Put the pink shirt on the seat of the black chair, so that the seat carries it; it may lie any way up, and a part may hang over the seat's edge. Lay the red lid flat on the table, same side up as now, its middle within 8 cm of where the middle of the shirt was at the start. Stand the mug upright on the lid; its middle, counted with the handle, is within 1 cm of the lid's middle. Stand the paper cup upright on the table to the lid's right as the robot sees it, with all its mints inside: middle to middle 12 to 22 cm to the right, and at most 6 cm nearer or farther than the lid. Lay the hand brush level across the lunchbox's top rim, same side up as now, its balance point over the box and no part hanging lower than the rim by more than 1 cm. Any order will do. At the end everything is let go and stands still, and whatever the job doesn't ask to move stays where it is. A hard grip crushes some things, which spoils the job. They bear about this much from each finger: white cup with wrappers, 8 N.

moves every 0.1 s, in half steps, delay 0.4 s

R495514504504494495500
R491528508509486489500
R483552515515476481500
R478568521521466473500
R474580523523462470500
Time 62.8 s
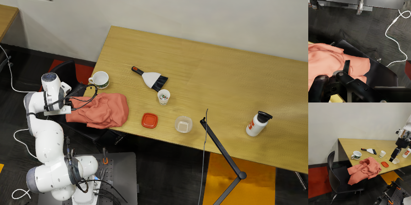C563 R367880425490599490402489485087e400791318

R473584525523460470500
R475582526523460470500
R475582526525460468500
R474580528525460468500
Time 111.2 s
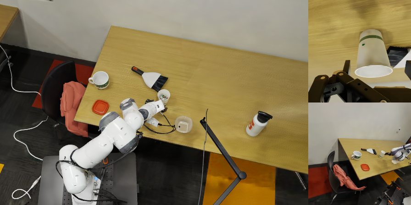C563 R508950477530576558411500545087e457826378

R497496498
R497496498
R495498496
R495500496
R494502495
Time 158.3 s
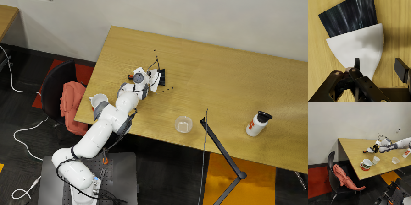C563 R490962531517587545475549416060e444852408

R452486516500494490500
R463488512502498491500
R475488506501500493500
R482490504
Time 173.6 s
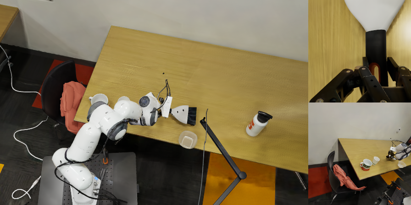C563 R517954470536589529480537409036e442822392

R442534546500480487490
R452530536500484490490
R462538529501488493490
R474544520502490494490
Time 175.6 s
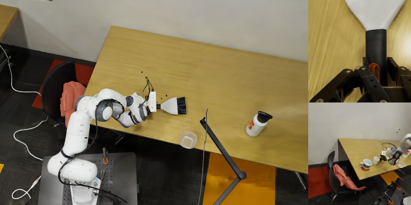C563 R499970483542585531503533406036e421837415

R505514504
R503508502
hold
R502496501
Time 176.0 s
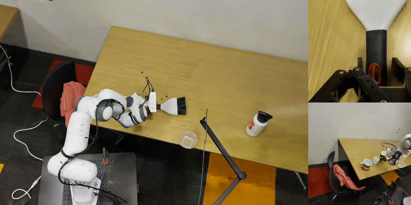C563 R499971484542585532503535406051e421839416

R500494500
R498496499
R497496498
R497498498
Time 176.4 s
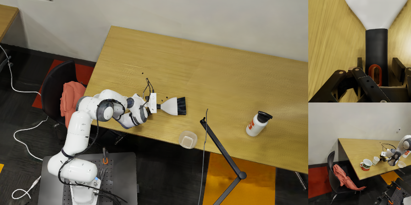C563 R500973484542584533503536407052e422841417

R497498498
R497498498
R497498498
R497498498
R497498498
R497498498
R497498498
R497498498
R497498498
R497498498
R497498498
R497498498
R489476491
R481454485
R478434476499504502500
R479420466500506503500
R502430448499520507500
R526446434499530512500
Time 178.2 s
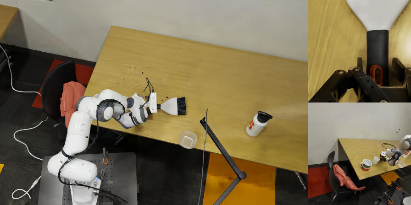C563 R500972484542584534503536407052e422839416

R549464424498542516500
R560476423502550520500
R566482425503554522500
R566486428506556522500
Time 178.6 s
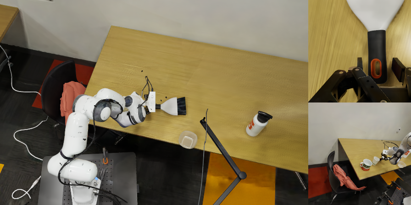C563 R497964482542584534500538407052e420831413

R566486432506556522500
R564486434506556522500
R563488435506556522500
R566488438504556521500
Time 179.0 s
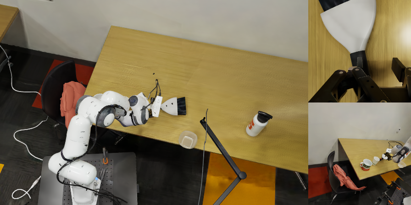C563 R506959471541588525479536409052e427823405

R569488440504558521500
R573488442504558521500
R574488444504558521500
R575490442504558521500
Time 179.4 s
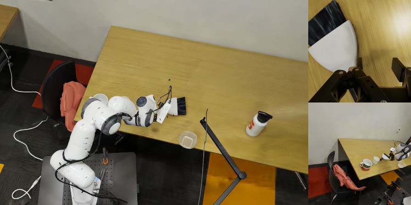C563 R516957458537592516450534420052e436819395

R577490441504558521500
R577492443504558521500
R577492443505558519460
R579494445505558519460
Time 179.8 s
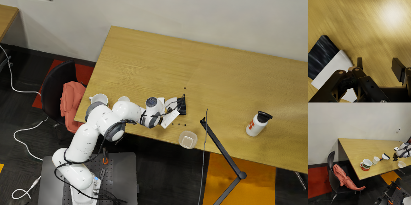C563 R525954447530595508428528436052e442817388

R579496445504560521460
R580500446504560521461
R583504448504560521471
R582510453505556519481
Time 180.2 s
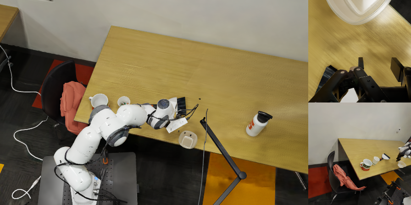C563 R535951437522598503412521457044e446817383

R569516467503544515491
R561518474503538512500
R553520481501536511500
R549518482501534511500
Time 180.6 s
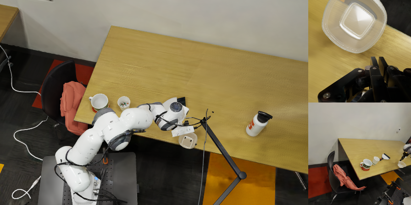C563 R543948427512599500402512482005e450818379

R548516484501530508500
R544516486501526506500
R541518486501522506500
R535518487499522507500
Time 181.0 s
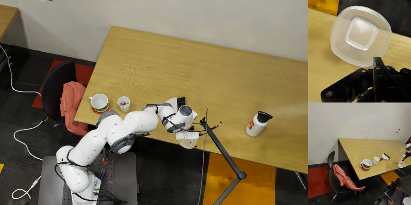C563 R549947421506600500400506498000e454821377

R535518487499522507500
R537516485499522504500
R537516485499520504500
R533518487499518504500
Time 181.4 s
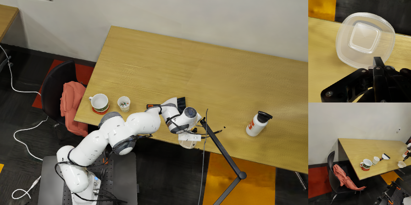C563 R552947419503600501400503506000e456823376

R527518491498514503500
R525518494498512503500
R521520496499512502500
R521518496499512502500
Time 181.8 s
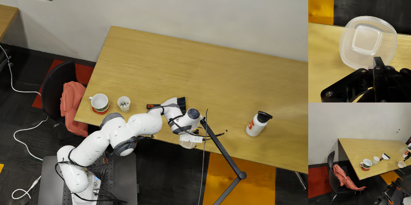C563 R554946417501600502401501511000e457825375

R521518496499512502500
R521516496497508500500
R520508500
R514502501
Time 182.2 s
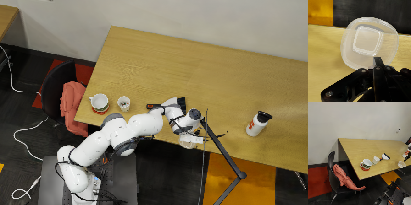C563 R555946417500600502401500512000e458825375

R509496502
R503494500
R500494497
R497496498
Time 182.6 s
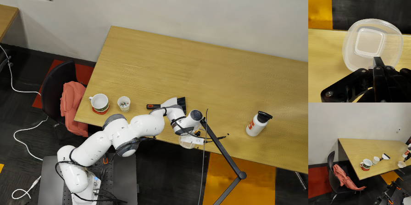C563 R557949416499600501401499517000e460828375

R495498496
R494498498
R494498498
R494498498
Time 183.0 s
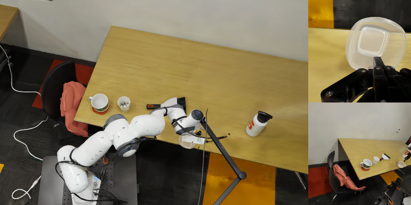C563 R558949417500600501402499518000e460829375

R494498498
R495498496
R495498496
R496498495
R496524499
R495550504
R497574508
R504592511
R513600513
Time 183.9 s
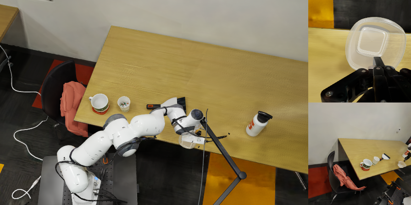C563 R558949417500600501401500517000e460830376

R519598512504502495500
R525586517505502494500
R530576523505502494500
R535552537505502494500
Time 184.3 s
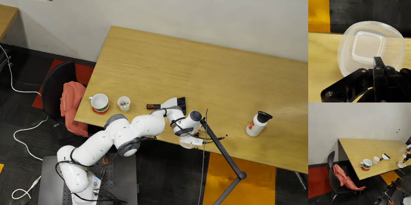C563 R555957416497600499401497517000e461833377

R537534547505502494500
R533520556505502494500
R526514561505502494500
R517512559505502496500
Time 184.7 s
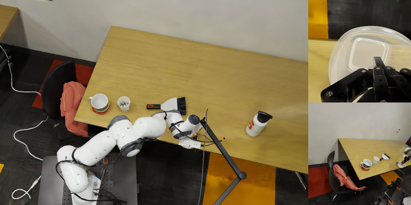C563 R554968415497600498401497517000e463838378

R511514557
R508514555
R505514555
R505514555
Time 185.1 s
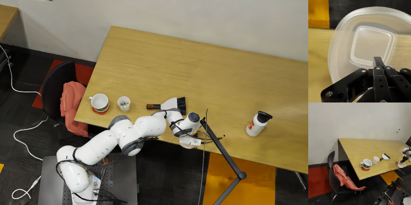C563 R555971421499600499401499516000e464843381

R504514556
R504514556
R503514555
R503514555
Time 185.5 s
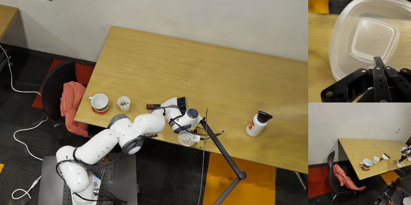C563 R555971428500600499401500516000e463845383

R504514554
R504514554
R505514555
R505514552
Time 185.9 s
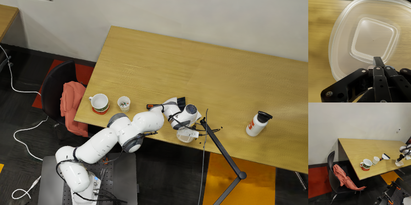C563 R553971435500600500401500516000e462847386

R506514548
R506514541
R509514530
R510512526
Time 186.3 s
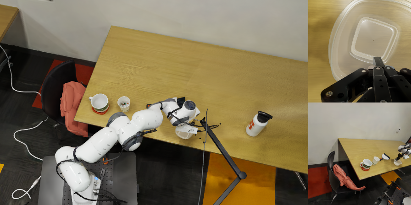C563 R552971440499600500401500516000e462849388

R510512526
R509512527
R507512531
R506514528
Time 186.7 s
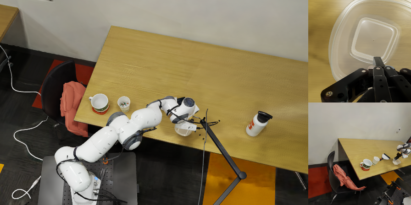C563 R551971446499600500401500516000e461851390

R508514522
R511514516
R511512511
R511512511
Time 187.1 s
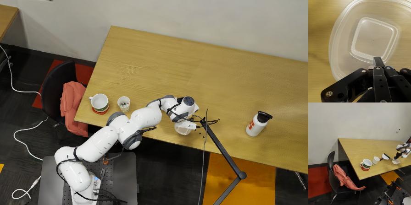C563 R550971448499600500401499516000e461853391

R510512510
R511510509
R509508507
R508502506
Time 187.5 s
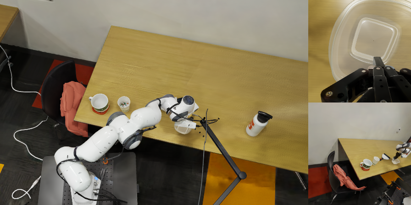C563 R550971449499600500401499516000e460854391

R505498504
R502496501
R499496502
R497496500
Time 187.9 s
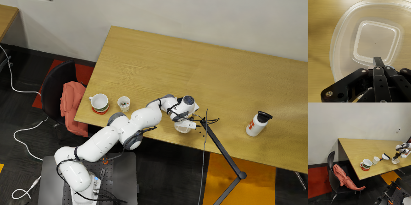C563 R551973450500600500401500517000e461856391

R496498499
R496498499
R497498498
R497498498
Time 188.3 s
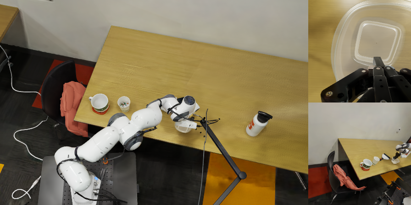C563 R552973451500600501402500518000e461857391

R497498498
R497498498
R494490485
R492480474
R492450471
R491420475
R491392483
R487376485
R472388491499486502500
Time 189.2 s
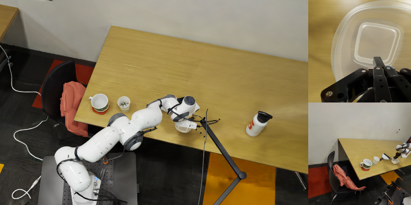C563 R552972450499600501402499518000e461856391

R461408498499474502500
R447448509499460502500
R437482519499450502500
R433504524497446500540
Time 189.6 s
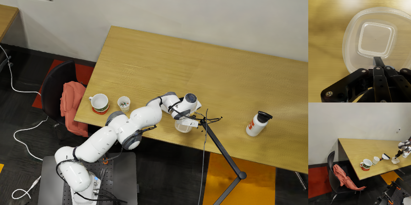C563 R553958449500600502402500518000e460847389

R436512526497442500540
R441512530500442497540
R447508532502442497540
R450506532502442497538
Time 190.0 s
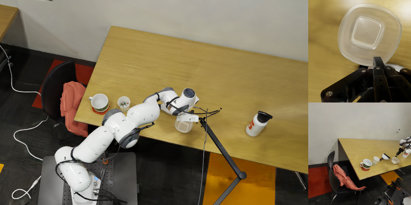C563 R548950452499600501400499501002e457839388

R451504533502440497529
R451504533504440495519
R453506534504440495510
R451508533504442495500
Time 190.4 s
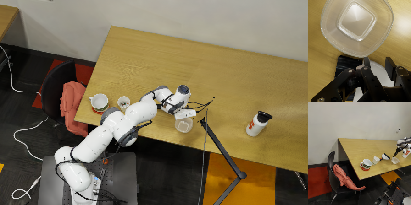C563 R540952456498600500403498476031e456837390

R451508533504442495500
R453508534504442495500
R453506534504440495500
R453506534504440495500
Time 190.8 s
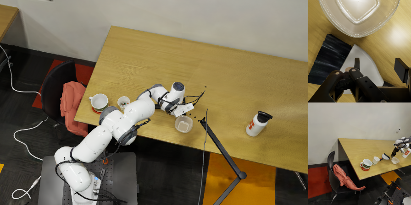C563 R532954463497600499415497447060e454836391

R452508536505440496500
R452508536504440498500
R452508536504442498500
R453510537504442495500
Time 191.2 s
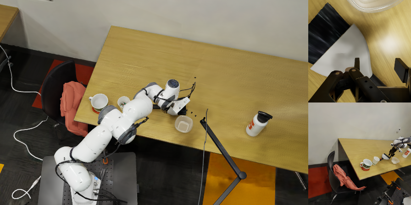C563 R525955469497600499434497425060e453836392

R456512534504444495500
R466512527504458495500
R473512522504464498500
R480512520504468498500
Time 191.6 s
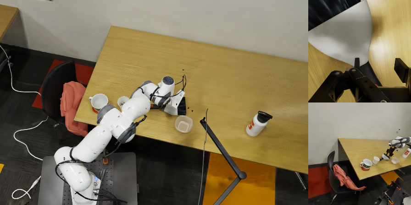C563 R518956475497600499458498409060e452836393

R481512518504470498500
R482512519504472498500
R485514516504478498500
R485514516504480498500
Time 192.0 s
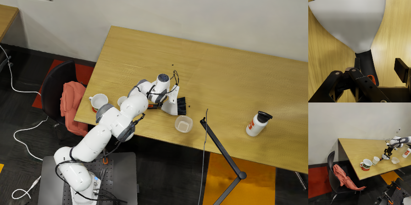C563 R512957479498600498478497403060e451836395

R485516516504480498500
R485516519504478498500
R488516516504482498500
R492516514506486499500
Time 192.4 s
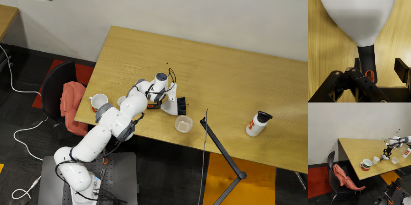C563 R510957481498600498489498401060e450836395

R497514510506490499500
R498514509506494499500
R499514507504494498500
R499514507504496498500
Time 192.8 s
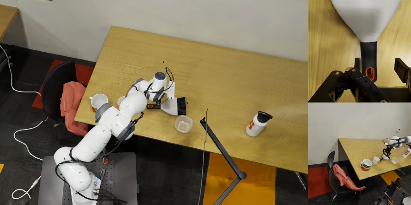C563 R508957483498600498497497400060e450836395

R499512507
R499508504
R500504503
hold
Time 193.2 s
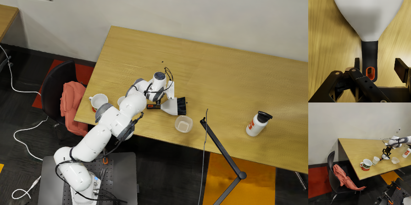C563 R508958483498600498499498400060e450836396

hold
hold
hold
hold
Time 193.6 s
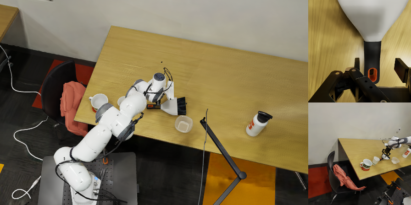C563 R507959484499600500500500400060e450837396

hold
hold
R500496500
R500496500
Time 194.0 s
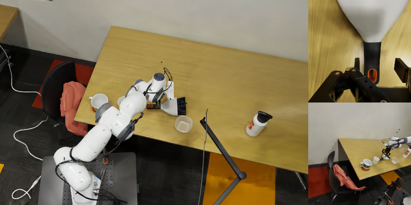C563 R508960484499600499500499400060e450837396

R502522501500496500500
R502546501
R502548501
R500560503502496501500
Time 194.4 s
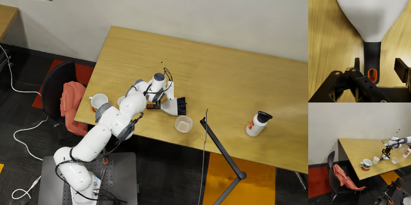C563 R508960484499600499500499400060e450837396

R502562504
R505554506
R507548508
R507542511
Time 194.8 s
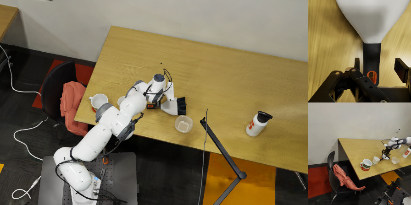C563 R507963483499600499501499400060e450838397

R507536511
R507534511
R507532511
R508530509
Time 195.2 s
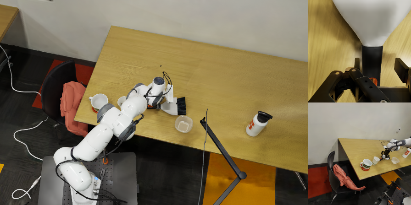C563 R507970483498600499502499400060e451842398

R508530509
R508528509
R508526509
R508522509501498498460
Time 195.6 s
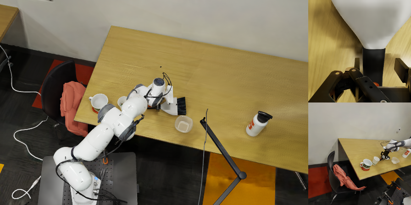C563 R507973483498600499502499400060e452844398

R508518509501498498460
R507516508501498498460
R507514508498498499460
R505514506498498499463
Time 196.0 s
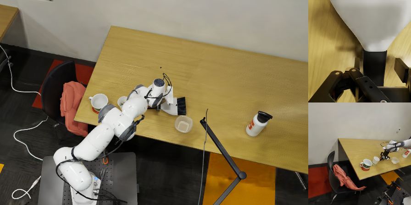C563 R507974483498600500502500400060e452845399

R505514506498498499463
R503512502498498499463
R503508500
R501506496
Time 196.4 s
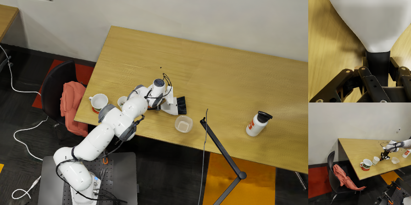C563 R507975483499600500502500400037e452846399

R499506494
R498506493
R498506493
R496506495
